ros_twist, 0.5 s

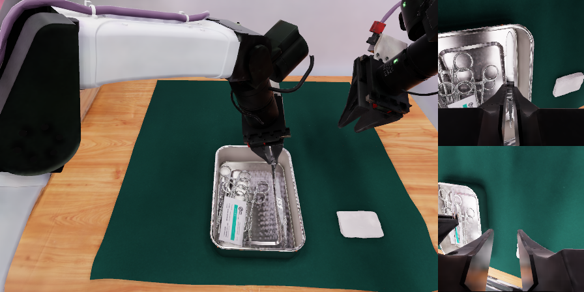R 353 -246 140, 38 34 -86, 1 -93 -36, 31. L 316 -100 85, 26 -31 -92, -8 -95 29, 9. Camera -69 -10 494, 71 2 -70, 2 -100 -1

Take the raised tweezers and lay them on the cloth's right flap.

right_twist: {linear: {x: 0.133, y: 0.048, z: 0.032}, angular: {x: 0.47, y: 0.04, z: 0.02}}
right_gripper: {position: 0.030}
left_twist: {linear: {x: 0.094, y: -0.012, z: -0.006}, angular: {x: -0.45, y: 0.04, z: 0.13}}
left_gripper: {position: 0.000}
